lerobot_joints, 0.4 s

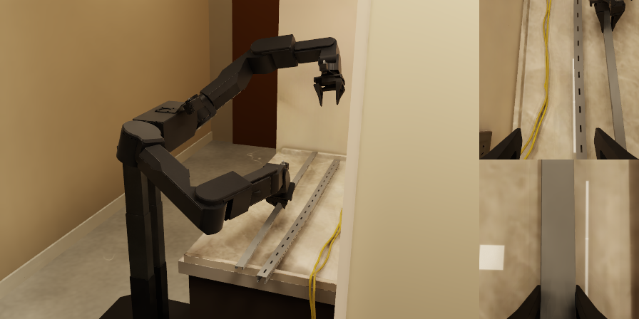R joints -73 30 81 -97 -77 25 62, 516 1 43, -2 51 -86, 100 2 -1, 24. L joints -48 -140 47 49 83 -89 -12, 607 281 335, 15 -63 -76, -98 -1 -19, 54. Torso joints 85. Base. Camera 941 -1594 805, -32 88 -34, 94 34 0
{"right_j1.pos": -73.2, "right_j2.pos": 29.8, "right_j3.pos": 81.1, "right_j4.pos": -97.2, "right_j5.pos": -77.1, "right_j6.pos": 25.0, "right_j7.pos": 61.6, "right_grip.pos": 24, "left_j1.pos": -48.2, "left_j2.pos": -139.8, "left_j3.pos": 46.8, "left_j4.pos": 49.5, "left_j5.pos": 82.8, "left_j6.pos": -89.3, "left_j7.pos": -12.0, "left_grip.pos": 54, "t1.pos": 84.5, "forward.pos": 0.0, "left.pos": 0.0, "turn_left.pos": 0.0}

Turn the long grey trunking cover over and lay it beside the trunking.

{"right_j1.pos": -71.4, "right_j2.pos": 29.6, "right_j3.pos": 80.9, "right_j4.pos": -96.6, "right_j5.pos": -75.2, "right_j6.pos": 25.6, "right_j7.pos": 61.3, "right_grip.pos": 0, "left_j1.pos": -48.2, "left_j2.pos": -139.8, "left_j3.pos": 46.7, "left_j4.pos": 49.5, "left_j5.pos": 82.8, "left_j6.pos": -89.3, "left_j7.pos": -12.0, "left_grip.pos": 55, "t1.pos": 84.5, "forward.pos": 0.0, "left.pos": 0.0, "turn_left.pos": 0.0}
